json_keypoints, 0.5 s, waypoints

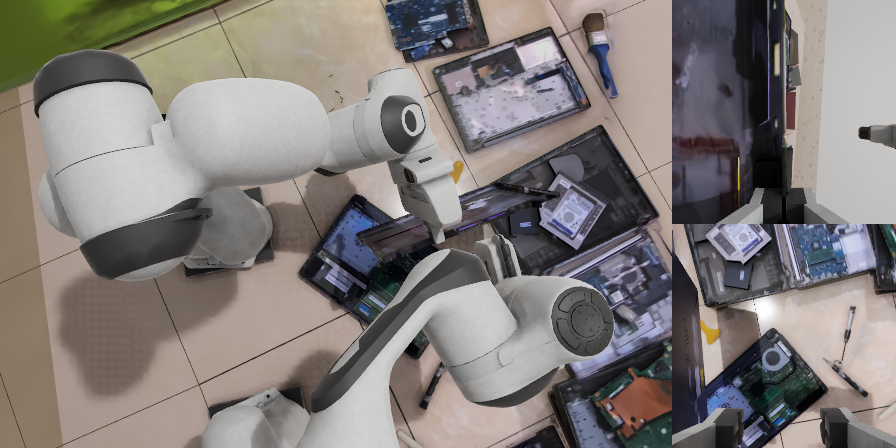R 419 -37 351, 1 5 -100, 2 -100 -5, 44. L 373 93 289, 12 -93 -36, 9 -35 93, 3. Camera 178 21 1123, 3 15 -99, 98 -22 0
{"right": {"points": [417.5, -43.6, 471.3, 418.4, -5.2, 353.2, 419.4, -69.1, 349.8]}, "left": {"points": [358.9, 203.8, 332.5, 374.2, 88.8, 299.9, 372.1, 96.7, 278.9]}}

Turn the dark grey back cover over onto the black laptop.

{"right": {"points": [439.1, 4.8, 461.3, 438.4, 41.5, 343.7, 438.2, -13.6, 339.5]}, "left": {"points": [349.8, 183.0, 321.9, 355.6, 63.1, 312.6, 355.4, 66.3, 292.8]}}
